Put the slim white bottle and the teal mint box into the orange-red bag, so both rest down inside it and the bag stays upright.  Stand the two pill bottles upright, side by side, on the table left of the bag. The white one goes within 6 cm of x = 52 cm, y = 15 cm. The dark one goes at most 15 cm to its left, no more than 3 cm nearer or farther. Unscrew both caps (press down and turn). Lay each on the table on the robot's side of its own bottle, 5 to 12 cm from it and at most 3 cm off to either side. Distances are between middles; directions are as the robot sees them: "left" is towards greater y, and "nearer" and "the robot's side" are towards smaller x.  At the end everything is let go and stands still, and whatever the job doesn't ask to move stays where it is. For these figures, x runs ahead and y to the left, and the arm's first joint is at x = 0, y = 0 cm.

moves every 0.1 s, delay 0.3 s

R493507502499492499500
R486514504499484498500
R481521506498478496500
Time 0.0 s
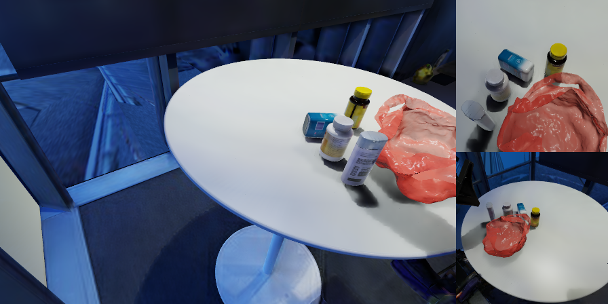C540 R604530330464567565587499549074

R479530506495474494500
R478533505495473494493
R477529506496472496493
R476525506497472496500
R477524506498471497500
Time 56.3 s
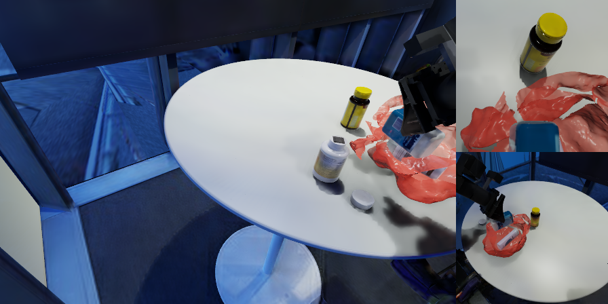C540 R594569349498573569592474529040

R500530499497500498490
R501528499497500498490
R501526499497500498490
R500524499497500498490
R500525499497500498490
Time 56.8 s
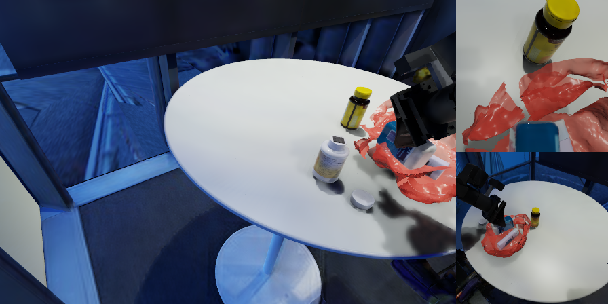C540 R594575349498573569592474529040

R500525499497500498490
R501522499497500498490
R501519499497500498490
R500516499
R500516500
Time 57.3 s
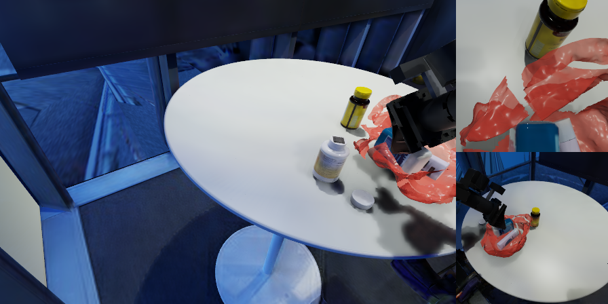C540 R594578349499573568592474529040

R500516500
R500516500
R501513499
R500506500
R500505499
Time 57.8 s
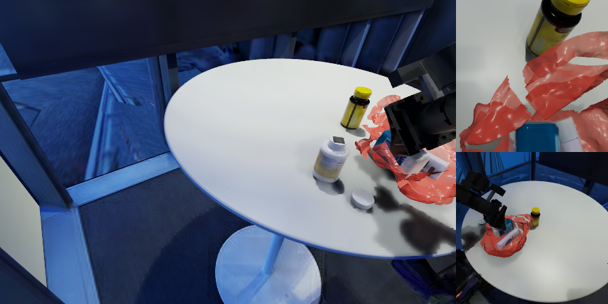C540 R594581349499574567592474530040

R500505499
R500505499
R500504499
R500503499
R500502499
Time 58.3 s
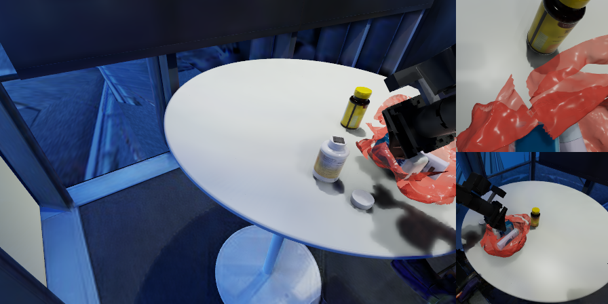C540 R594582349500574567592473530040

hold
R499502499
R500502499500499500517
R499501499500499500517
R500502499499499500517
hold
R500493501
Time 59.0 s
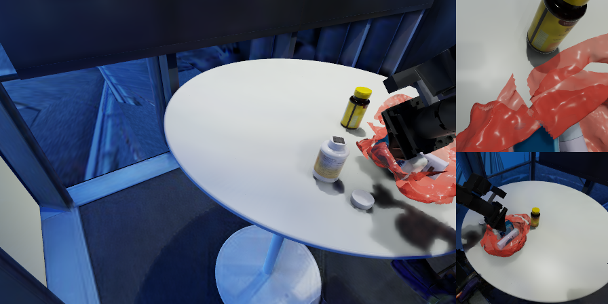C540 R594583349500574567592473530055

R500492502
R501492502
R501472502502501504500
R500452502502503507500
R495432509505504512500
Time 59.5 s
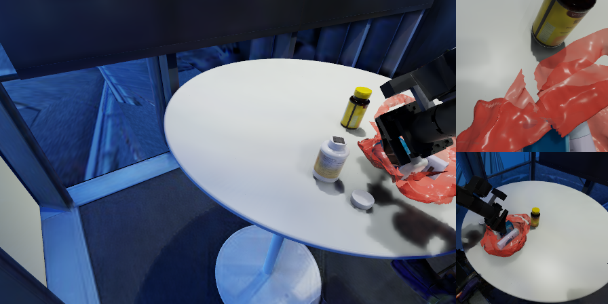C540 R594584348500576566591474531057

R488418521508506518500
R488434523509505516500
R489446532507505514500
R490456538504504512500
R490464548503505512506
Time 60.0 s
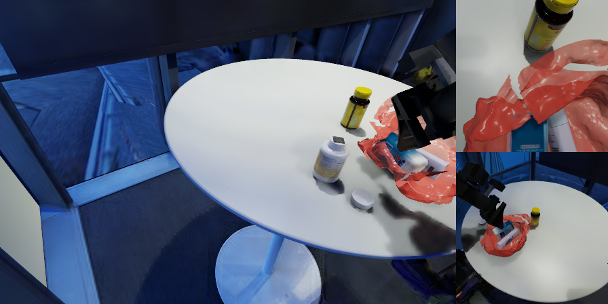C540 R594567348496576565594481528057

R490475550503504511506
R491490542500503508500
R493497527499502505500
R493495524500502505500
R493492523501502505500
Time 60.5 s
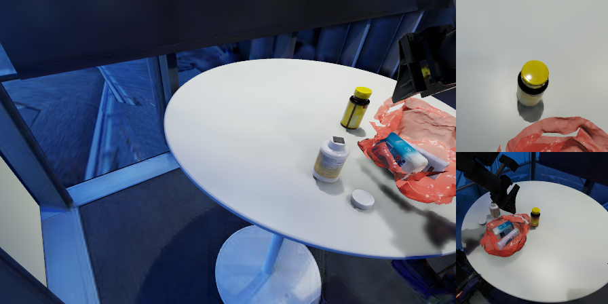C540 R592555364491572569597491523063

R494490526501502506500
R497492523501502505500
R497494520501502504500
R497496517501502504500
R496496516501502503500
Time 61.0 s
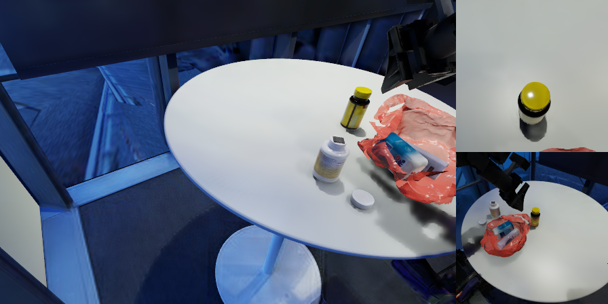C540 R590554371488572568597495522063

R498496516501502503500
R498495517501502503500
R499495515501502503500
R499496513501502503500
R499497510500502502500
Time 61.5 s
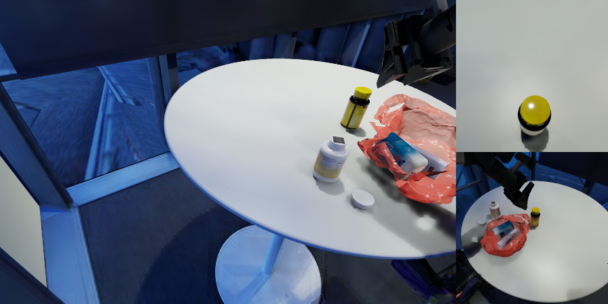C540 R590553375487572568598497521063

R499498508
R499497508
R499497508501502502500
R499497509501502502500
R500498507
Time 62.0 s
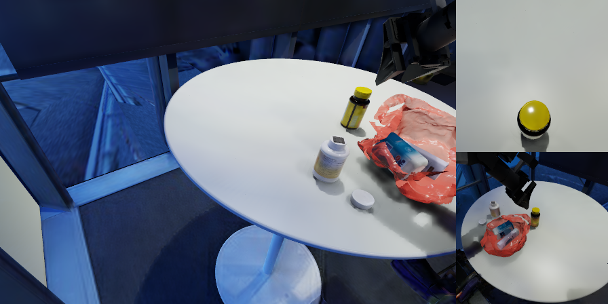C540 R590553376487572568598498521063

R501499504
hold
hold
hold
hold
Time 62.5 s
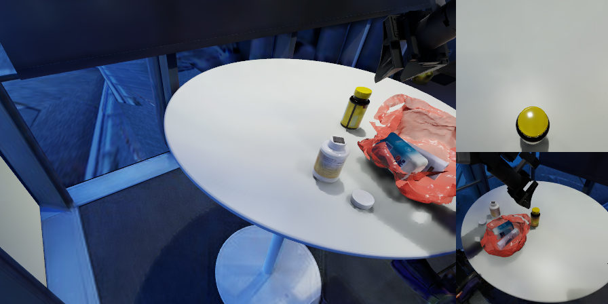C540 R590553378487572568598499519063

hold
R497510511
R496520521
R496528525
R499524516
R499517514
R496509514
R495506516503498500500
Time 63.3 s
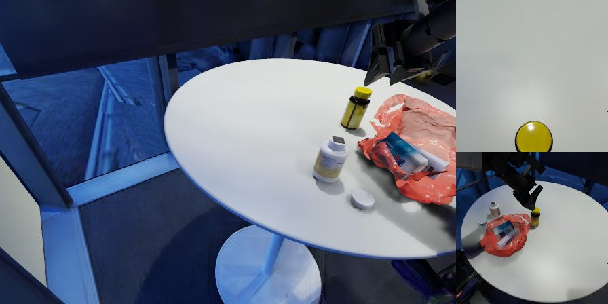C540 R589561384488573568598500518063

R498508512
R499510509
R500508508
R500506508
R500505508
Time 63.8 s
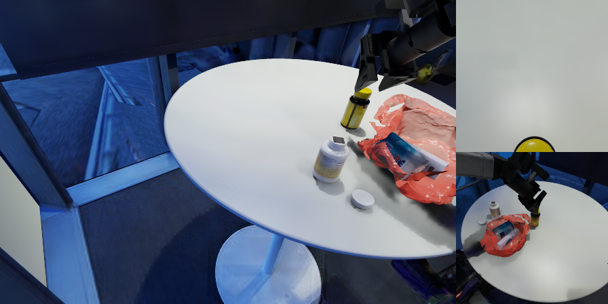C540 R587565389487572568598501518063

R499505508
R500505507
R500504505
R501502504
R501500503
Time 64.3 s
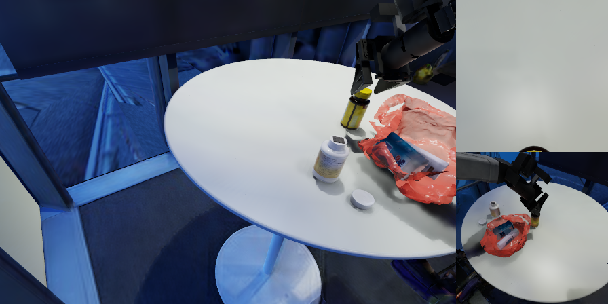C540 R587568391487572568598501518063

R501499503
R501499502
R500499502
hold
hold
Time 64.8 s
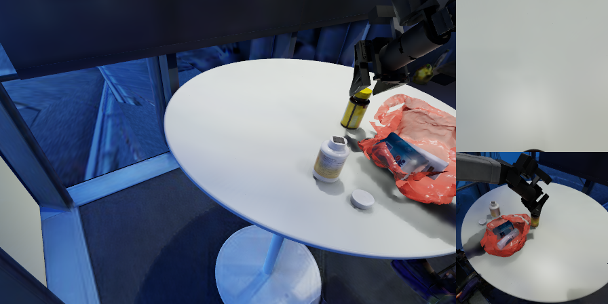C540 R587568392487572568598501518063

hold
hold
hold
hold
hold
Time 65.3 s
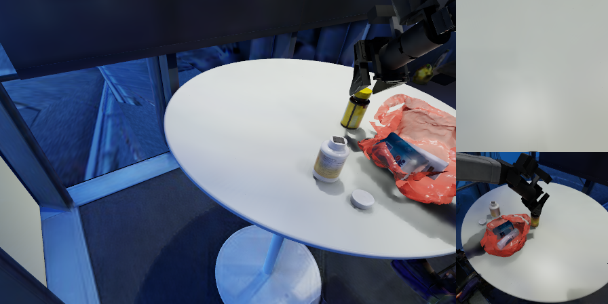C540 R587568392487572569598499520063

R500500500500501500460
R500500500500501500460
R500500500500501500460
R500500500500500500465
R501500500500500500465
R501500500500500500465
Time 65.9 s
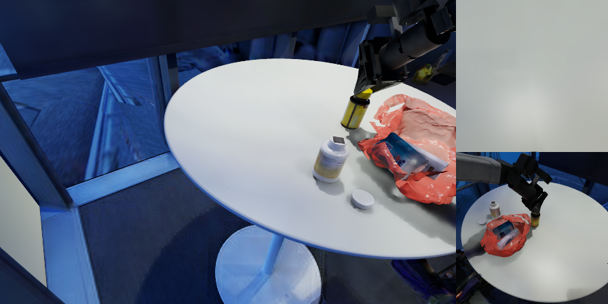C540 R587568392487572569598499520036

R490483491500501500490
R480466482
R472465477501503501490
R459468475504503503490
R457475469504503503490
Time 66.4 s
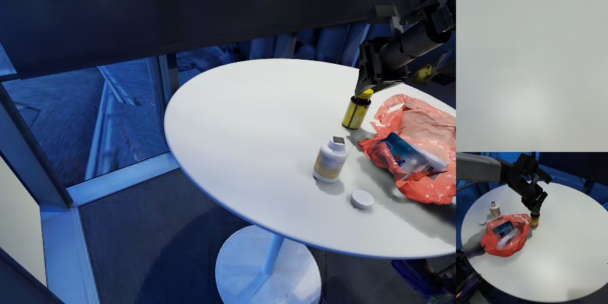C540 R587567390489574566598498519036

R471477476503503503490
R475477478503505503490
R476477476503505502490
R472476475504506503490
R474475480505504503490
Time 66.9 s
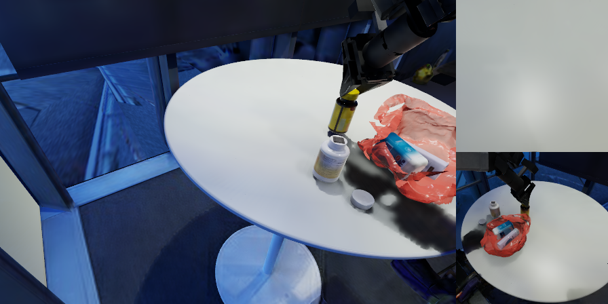C540 R571565380488574566598498521036

R470476477505503504490
R470478476504504503490
R469479473504505503490
R473481480504504503490
R472488478503504503490
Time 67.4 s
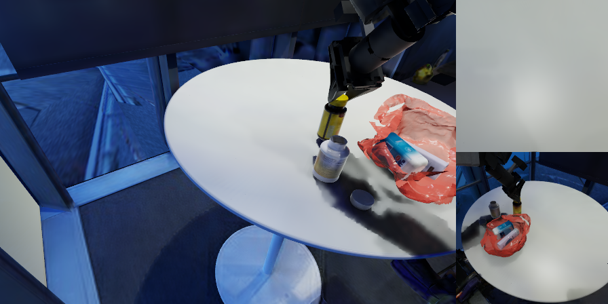C540 R562564372490574566598497518036

R473494476502505501490
R470498473501505501490
R475499477501504501490
R474497475502504502490
R475494474502505502490
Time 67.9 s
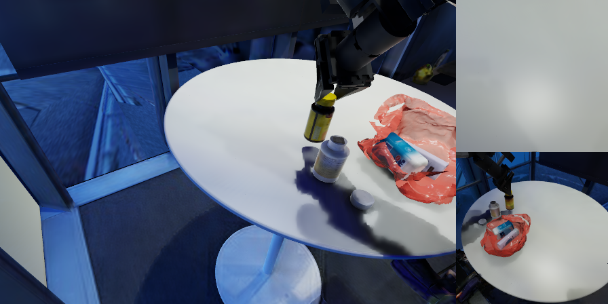C540 R550560363491573568599498516036

R472494471502505502490
R476494477502504502490
R479495472502504502490
R484496468502504502490
R484495462502504502490
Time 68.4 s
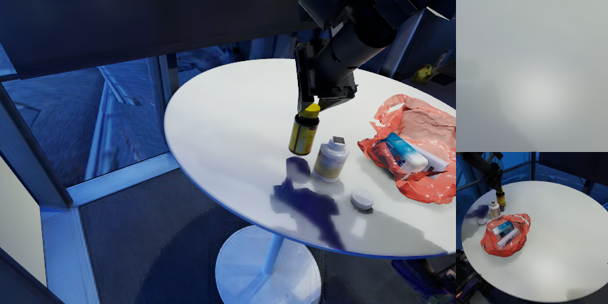C540 R538561352491573568599498515036

R488495469502503501490
R499502470501503500490
R509507475501504501490
R515506476501504500490
R514491480502504502490
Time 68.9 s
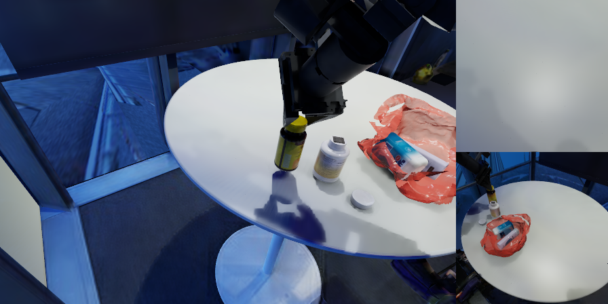C540 R531562340491572569599499514036

R510489479502502502490
R507489482
R506493485
R505496487
R505498487
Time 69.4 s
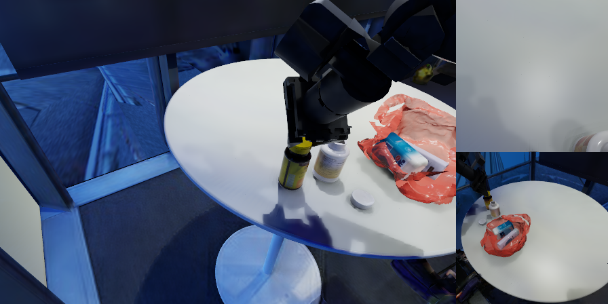C540 R535568336495571570599498510036

R506501487
R506504487
R506507487
R506508487
R506508487
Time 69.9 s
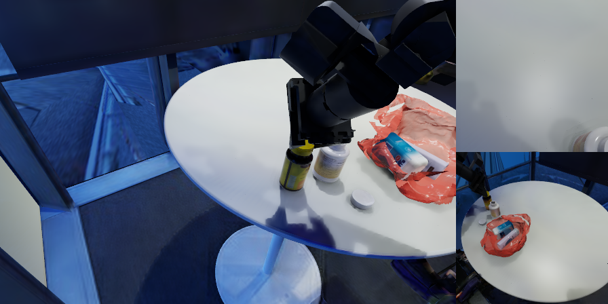C540 R535568335494570571600499510036

R506508487497499499490
R506508487497499499490
R506508487497499499490
R505508487497499498490
R505508487497499498490
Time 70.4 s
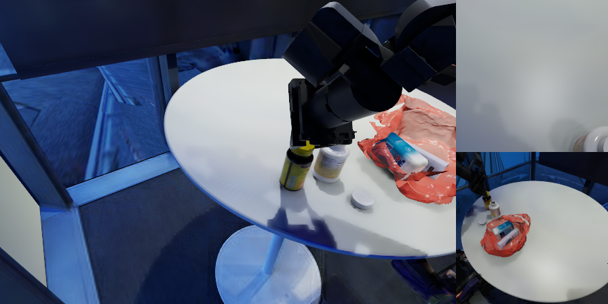C540 R535568335493569572600500510036

R505508487497499498490
R505508488496499498490
R505508488496499498490
R504507488496499498490
R504507489496499498490
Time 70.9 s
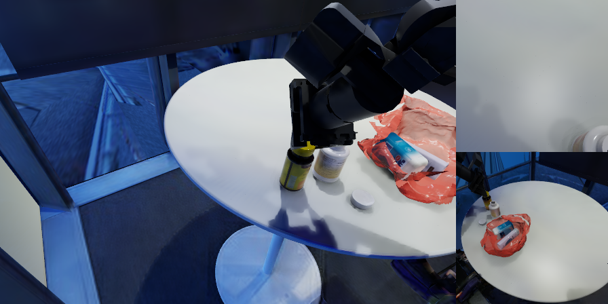C540 R535568335493569572600500509036

R504507489497498498490
R503507490497498498490
R503507491497498498490
R501507493497498498490
R501507494497498498490
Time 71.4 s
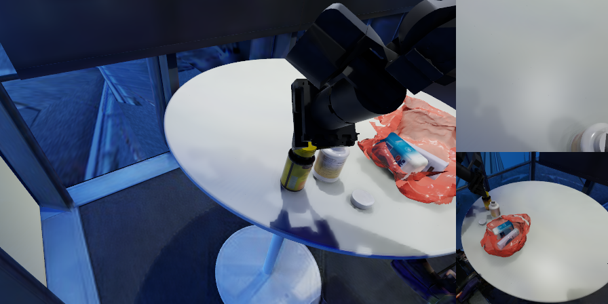C540 R536568334494569572600500508036

R505506495497490498490
R509506496497482498490
R508507497497474497490
R505507498497470495490
R504507499497469494490
R503507500498469494490
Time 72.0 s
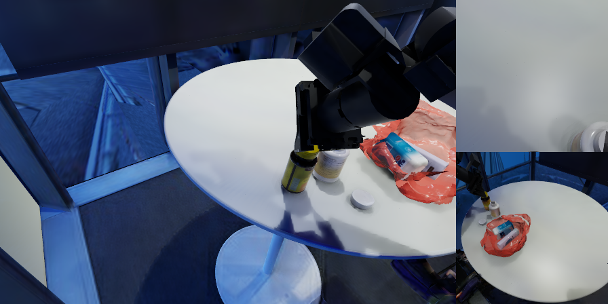C540 R537568332484567572598503520036

R503507502499469494490
R503507503499469494490
R504507504500470495490
R504507505501470496490
R504506505501470496490
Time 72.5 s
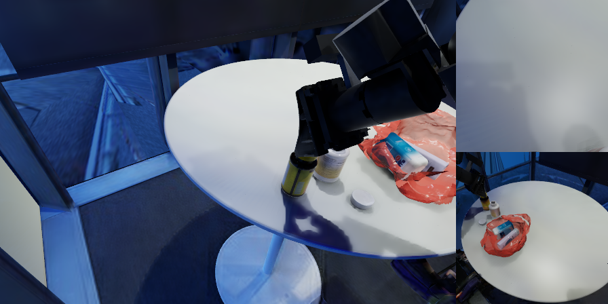C540 R535568331460569560584502554036

R503507505501471496490
R503506505502471497490
R502506506502471498490
R502506506502471498490
R501506507503471498490
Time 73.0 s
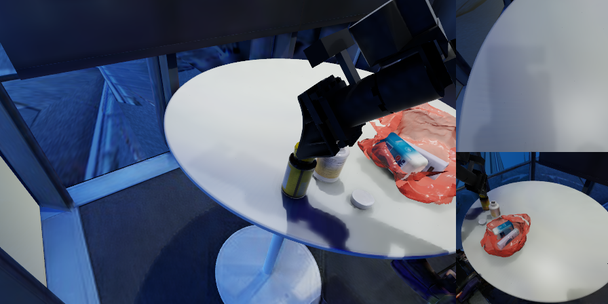C540 R535568331442571541559502581036

R499506507503471498490
R496506509503472499490
R495506510503472500490
R495506510503472501490
R494506509504471501490
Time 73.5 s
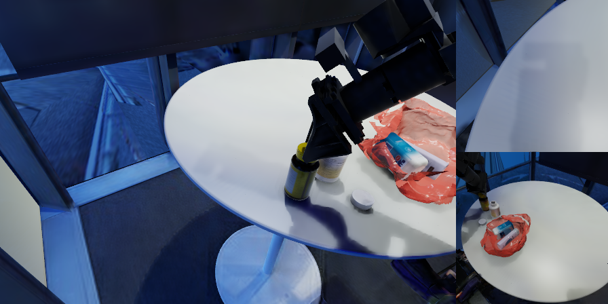C540 R536568329433572517526502597036

R494507509504471501490
R493506509504471502490
R493507509505471503490
R491503511505480504490
R490500513505488504490
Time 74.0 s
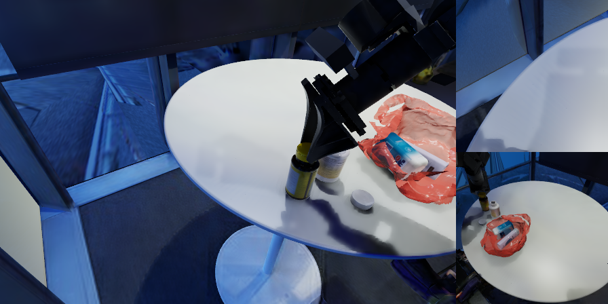C540 R535568329432573490490504599036

R491495515505495503490
R491489516505498503490
R494483516505500503490
R495476516506500503490
R494476517507500504490
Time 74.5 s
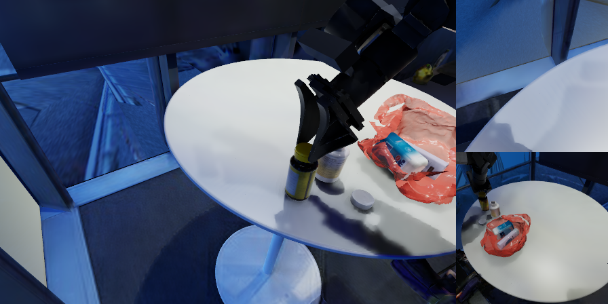C540 R535568328434572477473506596036

R491479520509500506490
R492484519508501505490
R493487519508501505490
R493487519508501505490
R494487518508501504490
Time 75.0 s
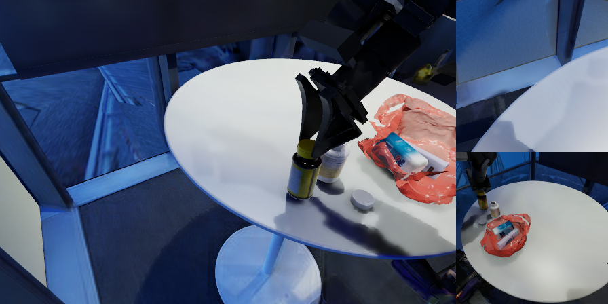C540 R535565328435572476473508596036

R494488516507501504490
R496491513506501503490
R499497508503501501490
R502500505
R502499504
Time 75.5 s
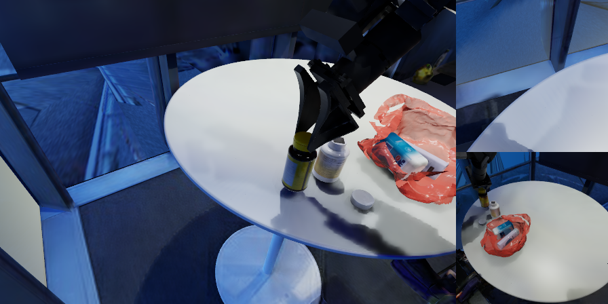C540 R533562330432571479472501596036

R502500503
R501500502
hold
hold
hold
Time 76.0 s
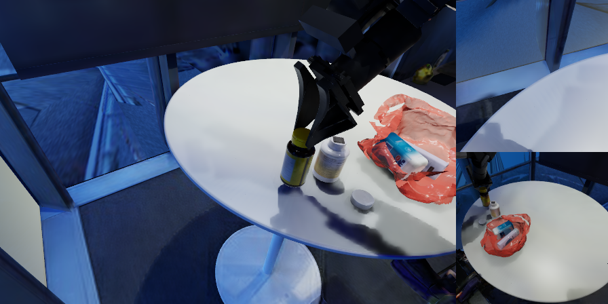C540 R533562332432571481472500596036

hold
R502507499
R502512499
R504516498
R507516495498500497490
R507514495498500497490
R505512496
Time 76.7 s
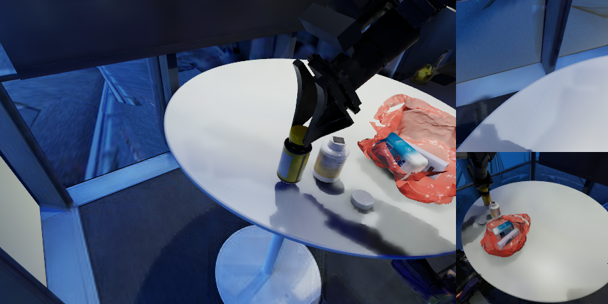C540 R532563333431570482473498596036

R505515495
R505516495
R505515495
R505511495
R505510495
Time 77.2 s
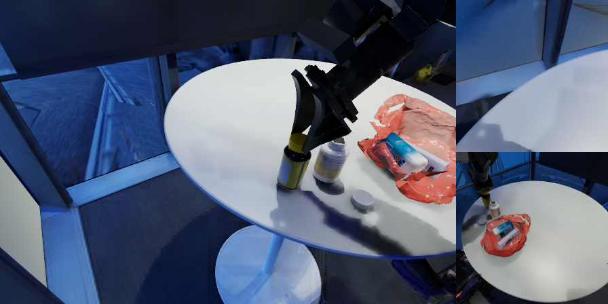C540 R533567333432571482473499596036

R505508495
R504507495
R504507495
R505507495
R505505495
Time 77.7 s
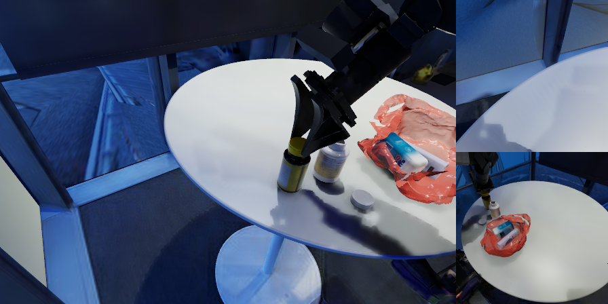C540 R533568333432571482473499596036

R505505495
R504505496
R504505496
R504505496
R504505497
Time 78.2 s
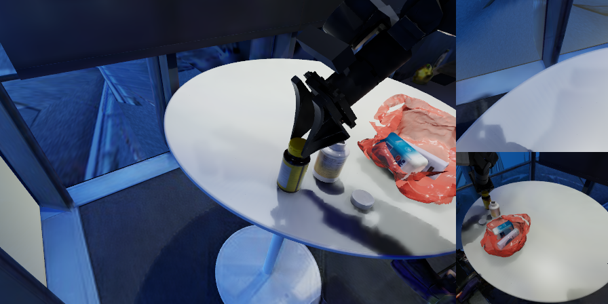C540 R533568332431570482472498596036

R504505497498500498531
R503505497498500498531
R503505497498500498529
R498498501501500501509
R496496503
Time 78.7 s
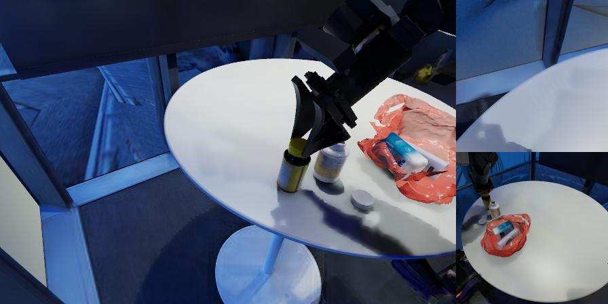C540 R534570331433572480472501596057

R496496503
R497496503
R497496502
R497496503501509501500
R497495503500517501500
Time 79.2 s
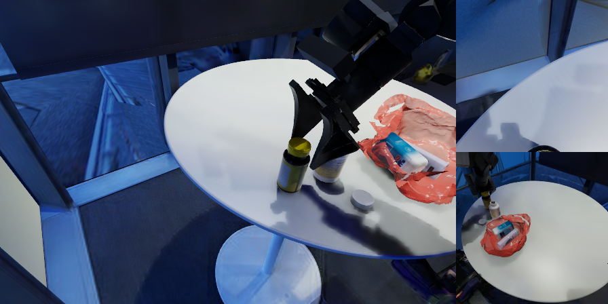C540 R534570331434572480472501596067

R503495499498524499500
R504486498497528499500
R501477497498529500500
R499476496499529501500
R500479497498530501500
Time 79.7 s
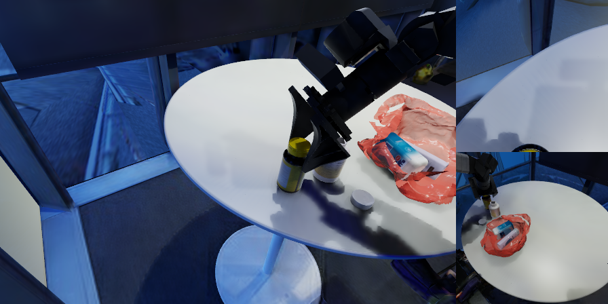C540 R534575334431572494491499600067

R502484498498530501500
R502486499498531501500
R503485499498531501500
R502483499499531501500
R501482500500531502500
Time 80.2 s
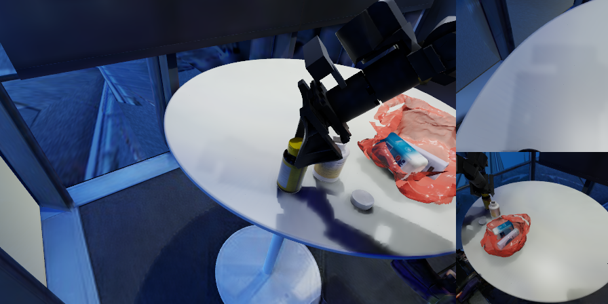C540 R534573334433572518525499597067

R501481501501531503500
R501481502501531504500
R502482502501531504500
R502481502501532504500
R501481502501532504500
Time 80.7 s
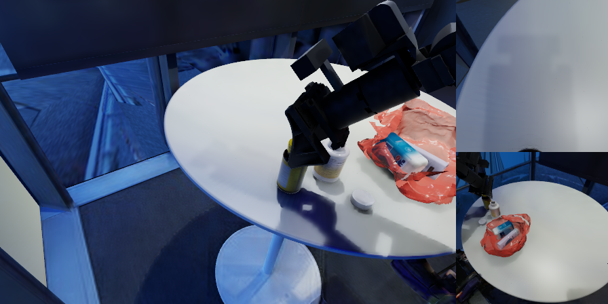C540 R534573334445574540557499582067

R498480503502531504500
R493478506503531506500
R494485506503531506500
R496496504502531504500
R498503502500531502500
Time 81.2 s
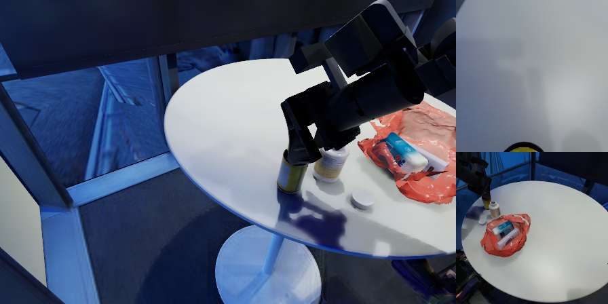C540 R536569334464573557583497556067

R496503502501531503500
R494499504502531505500
R492496504503522506500
R491496504504514507500
R494497502503507505500
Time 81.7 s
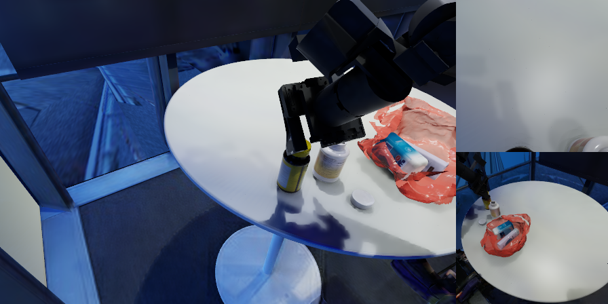C540 R537569334489574566597494522067

R495499499501504503500
R494500498
R494500497
R495501497
R497502497
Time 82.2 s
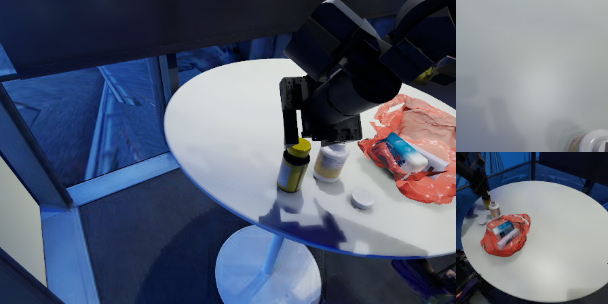C540 R536568336494571570599499510067

R499502499
hold
hold
hold
hold
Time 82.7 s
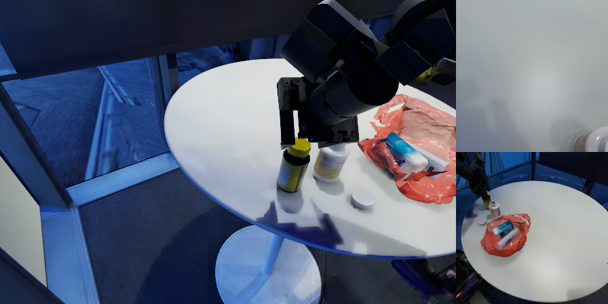C540 R535568335494571570600499510067

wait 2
R501500500500499499460
R500500500500499499460
R501500500500499499460
R500500500500499500464
R500500500500500500465
R500500500500500500465
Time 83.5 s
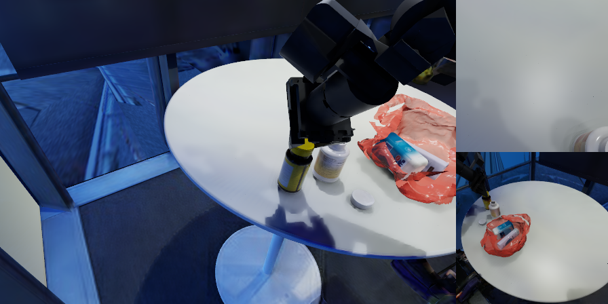C540 R535568335494571570600500510037

R504504501500491500490
R508508503500483500490
R511509498499476497490
R512509495496473495490
R511509495496471494490
